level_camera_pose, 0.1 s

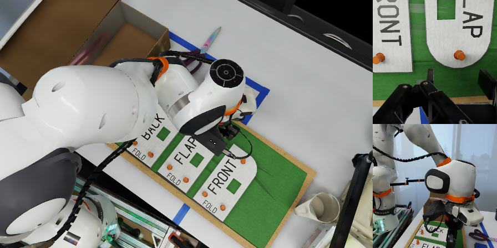R 32 959 259, -5 100 -7, -78 0 63, 62. Camera 1051, -5 96 28, 100 5 0
R508740315495600493422500563062

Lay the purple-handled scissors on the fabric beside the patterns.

R506741337494600493425500566062
